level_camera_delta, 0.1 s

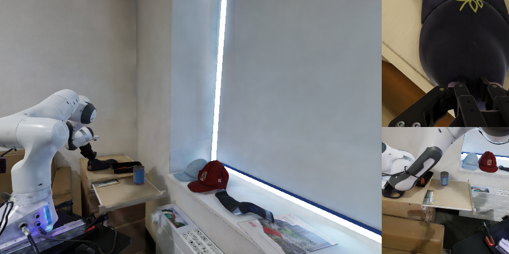R -728 474 1534, 14 87 47, 95 1 -32, 17. Camera 546, 0 13 99, 100 -3 0

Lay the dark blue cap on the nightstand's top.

R500500500500500500488
